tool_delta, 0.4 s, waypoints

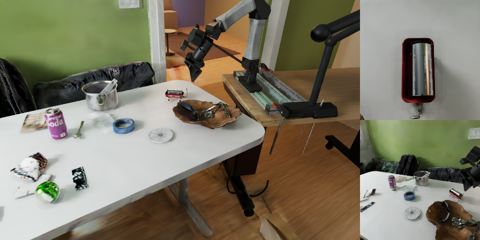R 73 428 1133, -53 85 7, 13 0 99, 73. Camera 566, 0 52 86, 100 0 0

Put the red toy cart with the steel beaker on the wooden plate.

R544497593500501499501
